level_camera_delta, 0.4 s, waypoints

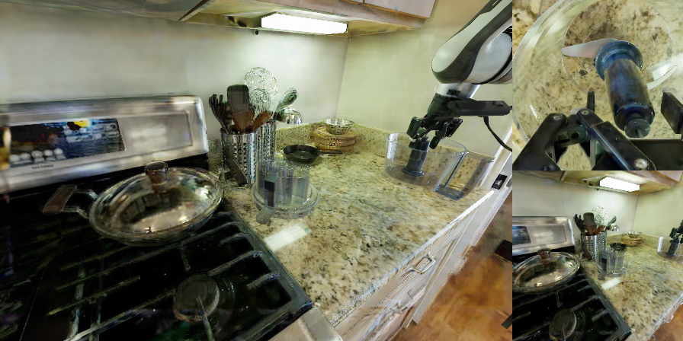R 542 241 642, -1 98 18, -100 0 -5, 66. Camera 365, 0 46 89, 100 0 0

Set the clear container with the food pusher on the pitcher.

R469407487498517499522
